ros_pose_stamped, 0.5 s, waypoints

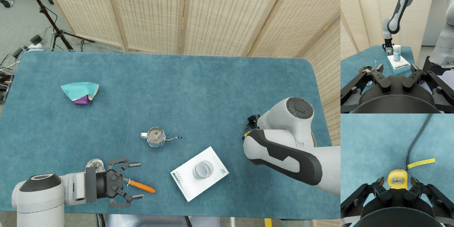R 503 -345 22, 0 -1 -100, -97 -24 0, 85. L 309 76 150, 20 -95 -25, -98 -21 0, 85. Camera 273 -3 856, 35 0 -94, 6 -100 3
right_pose: {position: {x: 0.5028, y: -0.3449, z: 0.0219}, orientation: {x: 0.787, y: -0.616, z: 0.000, w: 0.003}}
right_gripper: {position: 0.0845}
left_pose: {position: {x: 0.3094, y: 0.0758, z: 0.1498}, orientation: {x: 0.615, y: -0.498, z: 0.475, w: 0.384}}
left_gripper: {position: 0.0848}

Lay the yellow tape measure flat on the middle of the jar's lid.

right_pose: {position: {x: 0.5045, y: -0.3442, z: 0.0165}, orientation: {x: 0.787, y: -0.617, z: 0.001, w: 0.002}}
right_gripper: {position: 0.0850}
left_pose: {position: {x: 0.3094, y: 0.0758, z: 0.1498}, orientation: {x: 0.616, y: -0.498, z: 0.475, w: 0.384}}
left_gripper: {position: 0.0849}
